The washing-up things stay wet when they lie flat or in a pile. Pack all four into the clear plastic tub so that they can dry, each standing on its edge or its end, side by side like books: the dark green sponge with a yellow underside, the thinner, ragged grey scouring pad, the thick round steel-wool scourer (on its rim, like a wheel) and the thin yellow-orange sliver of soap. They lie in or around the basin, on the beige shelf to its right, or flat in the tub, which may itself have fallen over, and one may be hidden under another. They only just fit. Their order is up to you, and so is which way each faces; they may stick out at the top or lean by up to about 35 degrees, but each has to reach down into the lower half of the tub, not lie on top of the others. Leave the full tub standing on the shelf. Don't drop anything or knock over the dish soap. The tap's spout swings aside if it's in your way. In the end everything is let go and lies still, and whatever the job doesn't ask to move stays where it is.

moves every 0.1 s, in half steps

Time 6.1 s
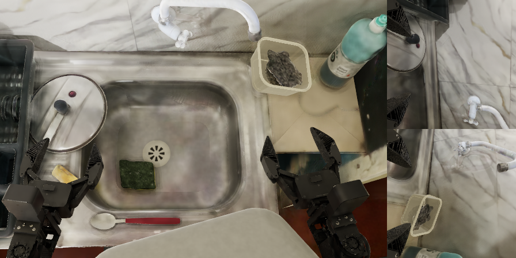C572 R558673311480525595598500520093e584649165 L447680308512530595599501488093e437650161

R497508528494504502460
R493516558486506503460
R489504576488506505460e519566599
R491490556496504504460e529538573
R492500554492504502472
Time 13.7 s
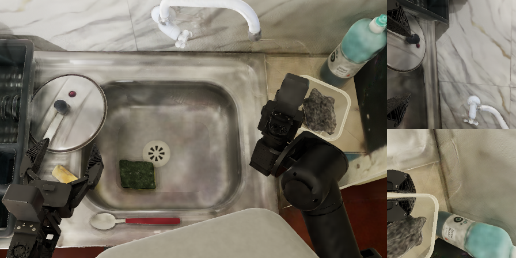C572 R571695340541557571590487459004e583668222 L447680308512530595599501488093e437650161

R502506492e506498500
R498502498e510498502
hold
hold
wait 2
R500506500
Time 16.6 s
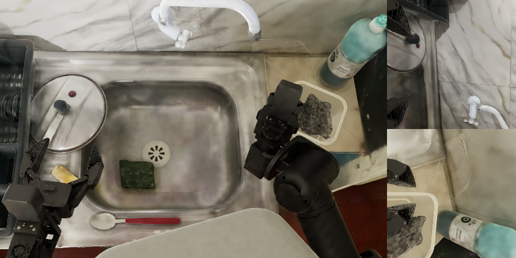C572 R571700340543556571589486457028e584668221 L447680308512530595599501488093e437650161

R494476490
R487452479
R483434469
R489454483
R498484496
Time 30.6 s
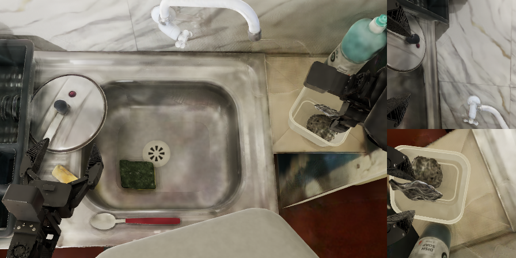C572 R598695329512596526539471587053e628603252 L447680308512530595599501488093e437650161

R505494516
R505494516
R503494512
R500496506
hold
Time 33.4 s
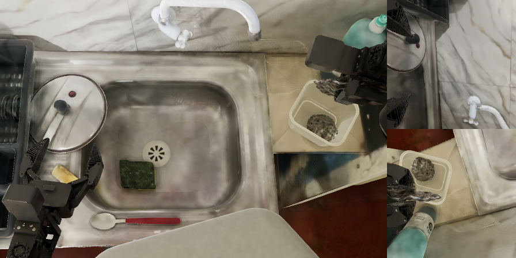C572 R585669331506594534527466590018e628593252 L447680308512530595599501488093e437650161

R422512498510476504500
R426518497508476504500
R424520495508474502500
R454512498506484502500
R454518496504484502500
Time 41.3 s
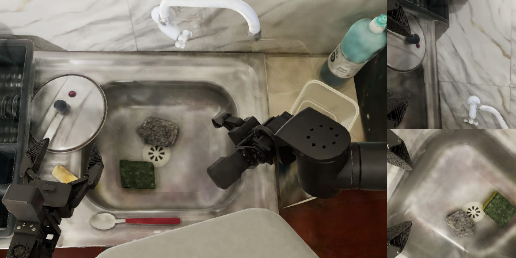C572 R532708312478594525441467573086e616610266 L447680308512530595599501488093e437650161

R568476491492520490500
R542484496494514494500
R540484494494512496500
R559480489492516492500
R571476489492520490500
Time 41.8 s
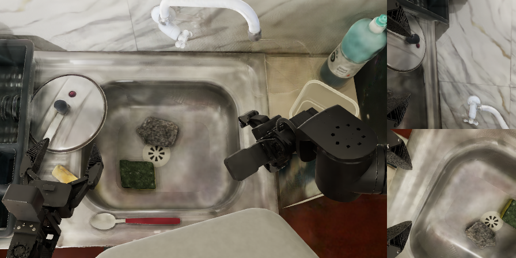C572 R547703310488597521450476584086e622606261 L447680308512530595599501488093e437650161

R542484494496512494500
R544484494496514494500
R559482489492518492500
R569478489490520490500e521496469
R544484496494512494500e513502479
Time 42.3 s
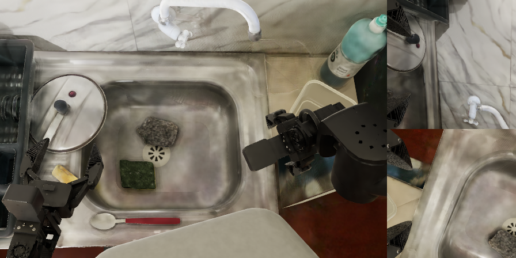C572 R561699307498599515461485591086e626604255 L447680308512530595599501488093e437650161

R542488494496512496500
R559486487492516492500
R573482487492520490500
R544488492496512494500
R544494492496510494500
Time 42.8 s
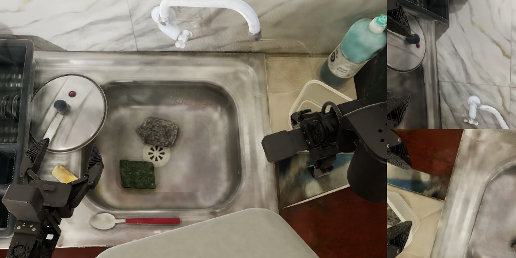C572 R574696304506599510472492596086e629602250 L447680308512530595599501488093e437650161

R561494487492514494500
R571494487494516494500
R548496494496510496500
R538502494496506496500
R538504496498506496500
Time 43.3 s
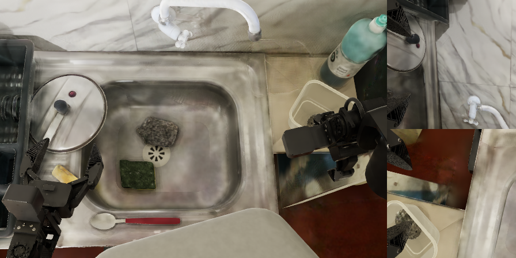C572 R586695302510599505480497598086e632600244 L447680308512530595599501488093e437650161

R538504494498506496500
R530502493498506498500
R526502495
R522502497498504498500
R520502497
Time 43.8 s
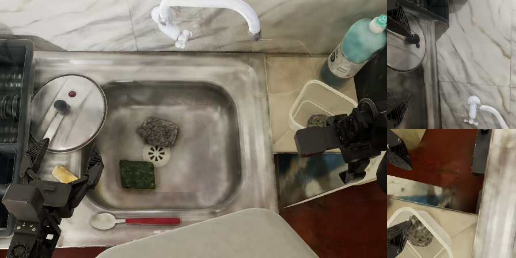C572 R592696300512599503483499599086e634600240 L447680308512530595599501488093e437650161

R518502499
R518502497498502498500
R518502497
R512502499
R508502500
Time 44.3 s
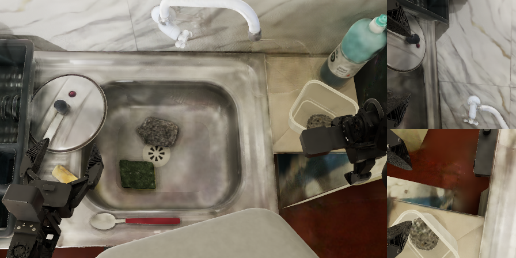C572 R595696300513599502484500599086e634600239 L447680308512530595599501488093e437650161

hold
hold
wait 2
R502506500500502498500
R502512500
R502516500
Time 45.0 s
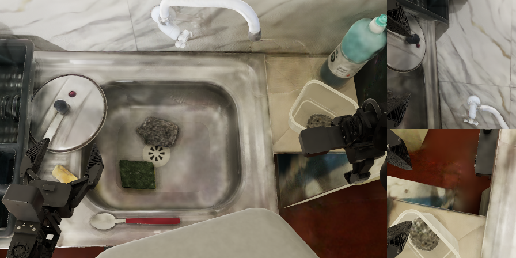C572 R596697300514599502485500599086e634600239 L447680308512530595599501488093e437650161

R506516498
R504516498
R504516498
R502516498
R502516498
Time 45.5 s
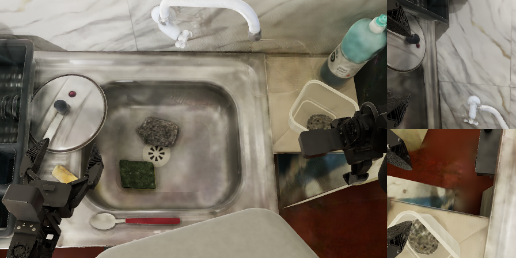C572 R597701300514599502485500599086e634601240 L447680308512530595599501488093e437650161

R502516500498502498500
R502512500
R502512500
R504514498
R502516498
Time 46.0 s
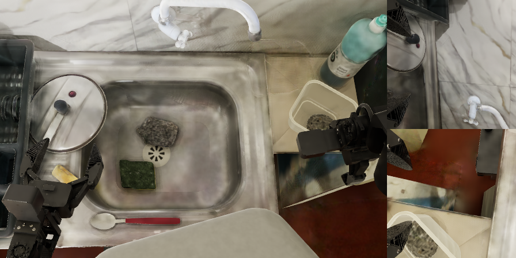C572 R597704301515599502486500599086e633602242 L447680308512530595599501488093e437650161

R502518498
R502518498
R502516496
R502516498
R502516498
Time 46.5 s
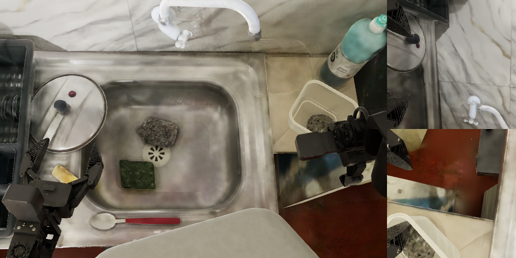C572 R598708301515599502486500599086e633603243 L447680308512530595599501488093e437650161

R502516498
R500516498
R500510504
R500506510
R499502516
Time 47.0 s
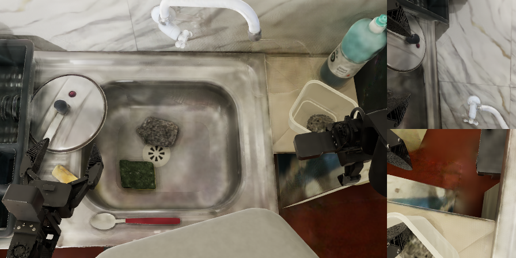C572 R598710302515599501486501599086e632604244 L447680308512530595599501488093e437650161

R497500518
R497498516
R497498516
R497498516
R497498518
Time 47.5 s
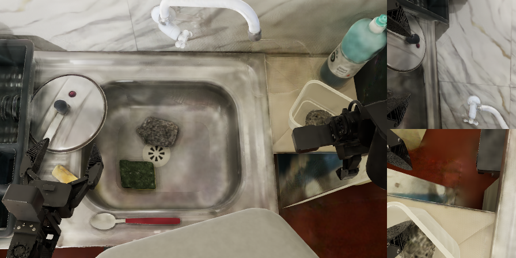C572 R597710305515599501486501599086e631604247 L447680308512530595599501488093e437650161

R497498518
R497498518
R497496518
R497496518
R497498514e498508502
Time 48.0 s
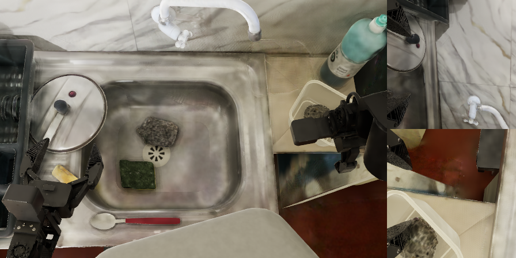C572 R597710309515599501486501599086e629604249 L447680308512530595599501488093e437650161

R498498506e500508496
hold
hold
hold
hold
R500470498
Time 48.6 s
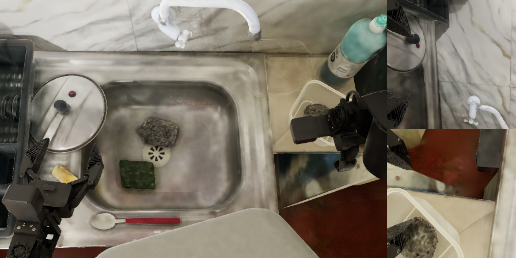C572 R597710309515599501486501599086e629605249 L447680308512530595599501488093e437650161

R500442496
R500426506
R498426506
R490454536508496498500
R483480559510492496500
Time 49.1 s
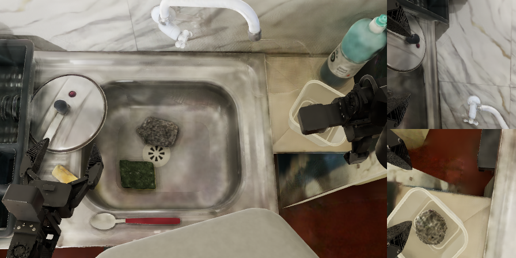C572 R596695312516599503484499599086e631601247 L447680308512530595599501488093e437650161

R481494555508492496500
R486498545506494498500
R488500539504494498500
R492500534504496498500
R493500528e491512512
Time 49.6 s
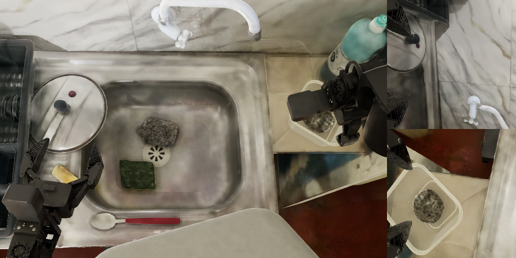C572 R593695322517598509479495598086e627602254 L447680308512530595599501488093e437650161

R495500522504498498500e494512510
R493502516
R493502516502498500500
R495502516
R495502516502498498500
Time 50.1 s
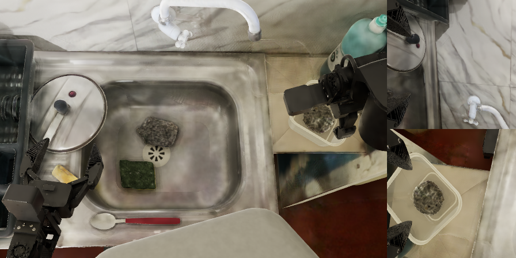C572 R592695327518598511478493597086e626603256 L447680308512530595599501488093e437650161

R495500514
R498502506
hold
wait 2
R502508502
R502512502
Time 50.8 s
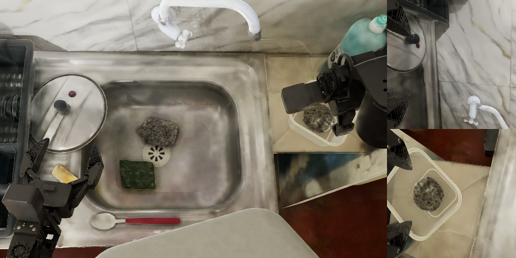C572 R591696328518598512477493597086e625603257 L447680308512530595599501488093e437650161

R502516500
R502516500
R502516500
R502516500
R502516500
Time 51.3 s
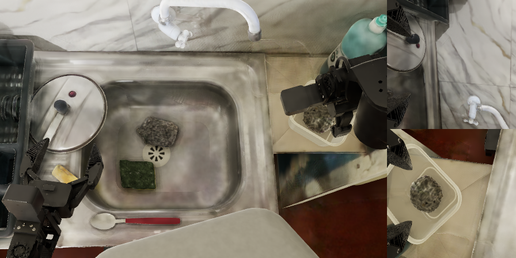C572 R592699329518598512477493597086e625605257 L447680308512530595599501488093e437650161

R502516500
R502516500
R502516500
R502516500
R502514500498498500500
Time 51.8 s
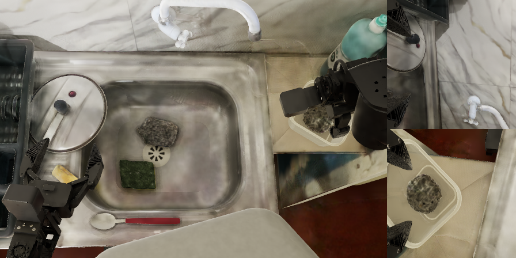C572 R593703329518598512477493597086e624606258 L447680308512530595599501488093e437650161

R502514500
R502516500
R502516500
R502516498
R502516500
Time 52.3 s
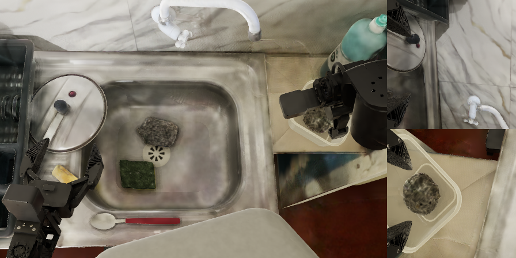C572 R593706330518598511476493597086e623607259 L447680308512530595599501488093e437650161

R502518500
R502516500
R502516500
R502516500
R502516500
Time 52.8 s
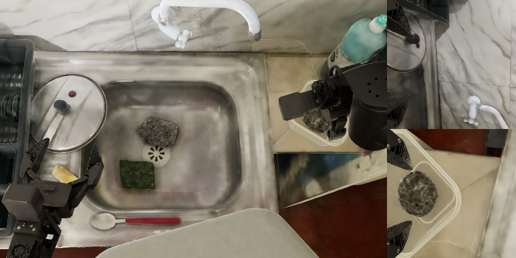C572 R594710330518598511476493597086e623608259 L447680308512530595599501488093e437650161

R502516500
R502516500
R502510498
R500504498
hold
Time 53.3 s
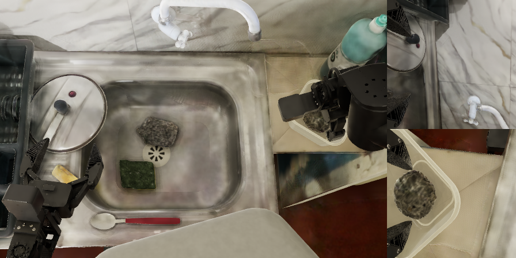C572 R594712330518598511476493597086e622609260 L447680308512530595599501488093e437650161

hold
R500502500500500500460
R500502500500500500460
R500502498500500500460
R500500498500500500460
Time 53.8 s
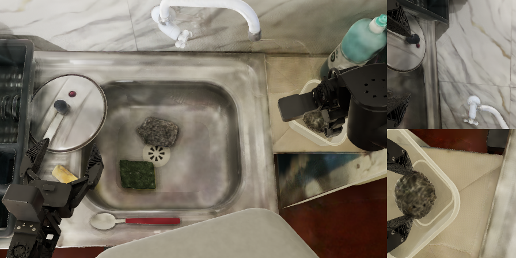C572 R594713330518598511476493597066e622609260 L447680308512530595599501488093e437650161

R500500500500500500460
R500500500500500500460
hold
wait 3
R494464496500500500504
R486428491
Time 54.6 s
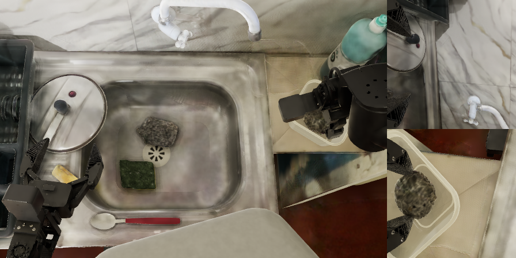C572 R594709328519598510477495597066e623608259 L447680308512530595599501488093e437650161

R480406497
R480404499
R470414497
R460424494504498500500
R443454487502494500500
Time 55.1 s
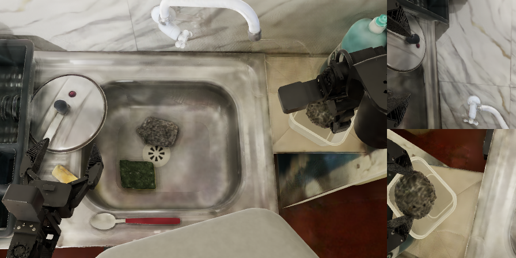C572 R587689325519598511476494597066e625602258 L447680308512530595599501488093e437650161

R433480485502492500500
R431494483502492502500e483516521
R433498481500492502500e479520523
R429502479500492500500
R427502481500492500500
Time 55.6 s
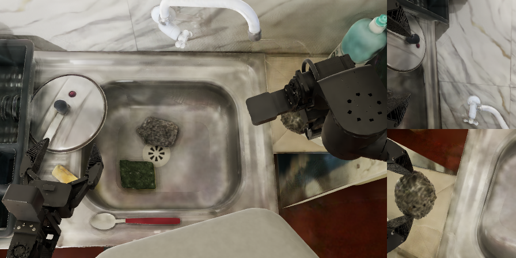C572 R570688321518598513471493595066e619604264 L447680308512530595599501488093e437650161

R431520479500492500500
R437534481500492500500
R443538479498492500500
R449542484500494500500
R453548488500494500500
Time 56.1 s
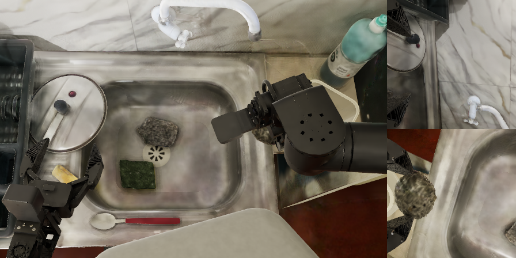C572 R555696317517598514465493593066e611610271 L447680308512530595599501488093e437650161

R459548486
R476528493
R484526497500498500500
R488528501
R490530496
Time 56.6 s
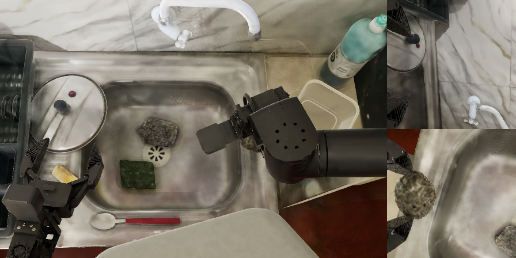C572 R550705315517598514463493593066e605615274 L447680308512530595599501488093e437650161

R494522498
R496518500
R498516502
R500516502
R500516502
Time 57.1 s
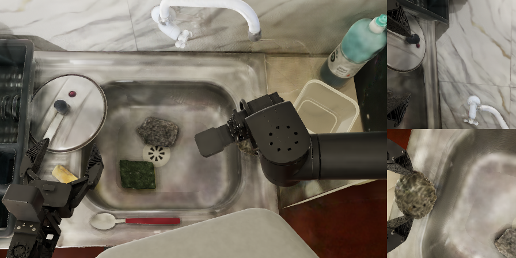C572 R549709315517598513464494593066e604618274 L447680308512530595599501488093e437650161

R500514502
R500514502
R498508502
hold
hold
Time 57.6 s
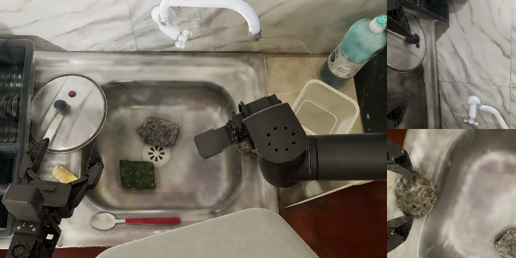C572 R549711315517598513463494593066e604619274 L447680308512530595599501488093e437650161

hold
hold
R500500502500498500522
R500500502500498500522
R502500502502500500518
R502500502502500500508
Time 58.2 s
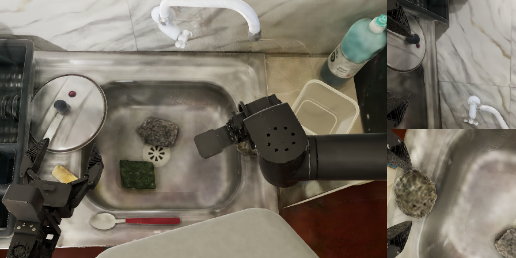C572 R549711315517598514463493593087e604619274 L447680308512530595599501488093e437650161

hold
hold
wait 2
R498486498
R498472498
R498440502
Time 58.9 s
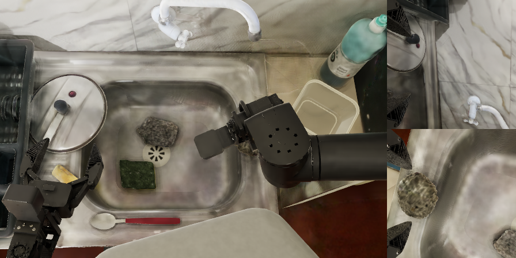C572 R549708314517598514463494593088e604617274 L447680308512530595599501488093e437650161

R498418502
R496442506
R498478508
hold
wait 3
R470506495497506514500
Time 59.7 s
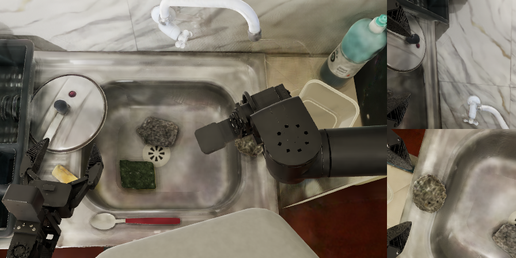C572 R549699314517598514463493592088e606612275 L447680308512530595599501488093e437650161

R440512489493510526500
R448510492495510522500
R450516492497508520500
R439526487495510524500
R443528485493508522500
